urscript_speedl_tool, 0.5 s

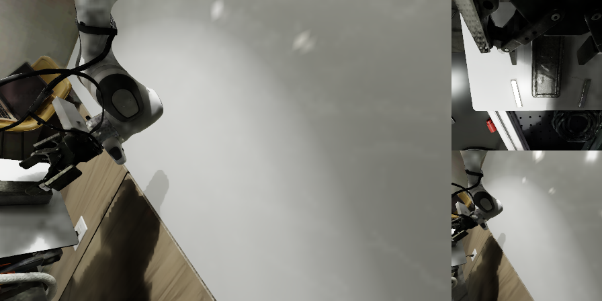R -269 409 446, -40 80 -45, 75 0 -66, 88. Camera 511, 15 24 96, 85 -53 0

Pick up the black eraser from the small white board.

speedl(in_tool([-0.041, 0.001, -0.102, 0.00, 0.00, 0.00]), a=5)
rq_move(0)
